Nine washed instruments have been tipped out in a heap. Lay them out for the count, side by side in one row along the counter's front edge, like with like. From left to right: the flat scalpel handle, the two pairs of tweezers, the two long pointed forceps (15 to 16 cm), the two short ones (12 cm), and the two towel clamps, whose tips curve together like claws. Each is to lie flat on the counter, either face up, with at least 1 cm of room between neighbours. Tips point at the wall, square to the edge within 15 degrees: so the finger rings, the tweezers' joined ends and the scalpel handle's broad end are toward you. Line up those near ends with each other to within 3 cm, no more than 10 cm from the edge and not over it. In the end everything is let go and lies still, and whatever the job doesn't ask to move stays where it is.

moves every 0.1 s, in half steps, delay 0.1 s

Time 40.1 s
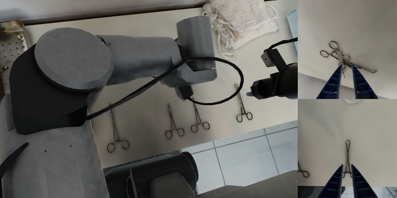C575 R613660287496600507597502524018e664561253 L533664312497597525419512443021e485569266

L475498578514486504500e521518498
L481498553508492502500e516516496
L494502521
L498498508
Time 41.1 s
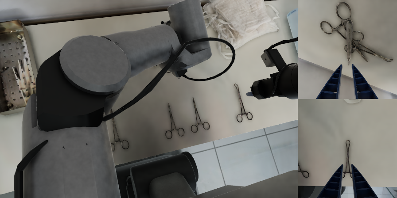C575 R613660287496600507597502524018e664561253 L528666327492594533424516437022e490573265

L496554507
L497544505
L497530503
L497514503500500500478
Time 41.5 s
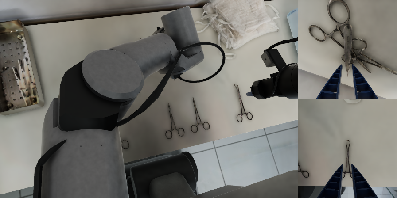C575 R613660287496600507597502524018e664561253 L528675329492594533424516437021e495578264

L498504499500500500478
L498500501500500500490
L498500501500500500491
L498500501502498501491
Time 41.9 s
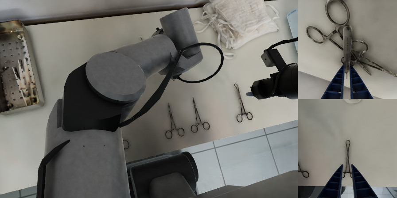C575 R613660287496600507597502524018e664561253 L528676329492594533424516437010e495579263

L498490499
L498482499
L497464503
L501452504
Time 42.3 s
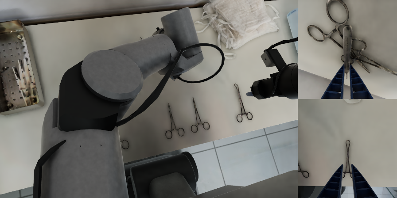C575 R613660287496600507597502524018e664561253 L528674328492594533424516436010e494578264

L501454504
L501462504
L499480502
L501492502
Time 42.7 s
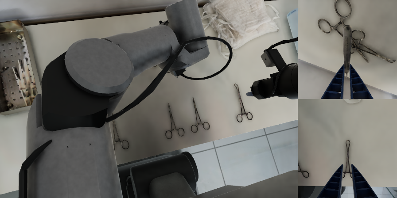C575 R613660287496600507597502524018e664561253 L528667329492594533424516436010e491574265

hold
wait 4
L489498489499502502491
L476498475
L450498447498508501491
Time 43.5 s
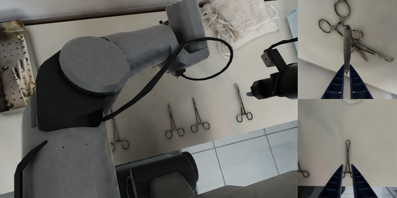C575 R613660287496600507597502524018e664561253 L527666327492594533424516437010e487572265

L432500423496512501491
R484500504502494501500 L415502407495514503491
R468502510502490501500e489544503 L413502400495516505491
R428502522504474501500e470572521 L410502395493518504491
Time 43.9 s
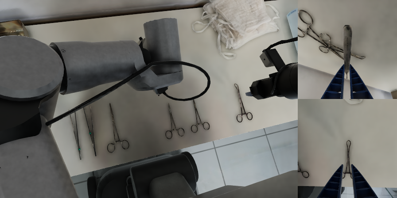C575 R610660288497600507596501528018e662565255 L510665309493595532418513444010e466568259

R400502531506464502500 L412500397493518504491e397490435
R376500539509450505500 L412500397495520505491e403492424
R371500542509442505500 L414502396495520505491
R367500541509436506500 L413502393493518504491
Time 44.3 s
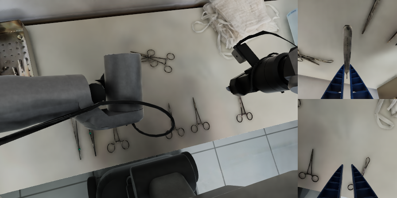C575 R592661293494599510584500554018e653577262 L495664292494595530411508455010e449565248

R368500543511434507500e420520567 L412500395493518504491
R371502542510432509500e420506567 L412500395495518505491
R371500542508430508500 L413502393495516505491e441470389
R373500542506432508505 L416516396495514505491e454478388
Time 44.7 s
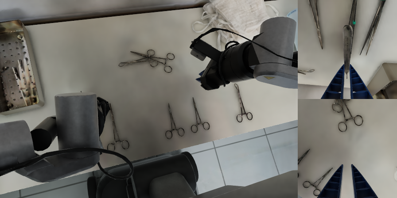C575 R566662301483598510548499588018e637583274 L477664272495596527405504468010e435558230

R371500542506432510505 L419528401497512503491
R371502540505438512500 L443548427496506501491
R373502540504442509500 L467562452496502501491
R382502538502450507500 L488548482
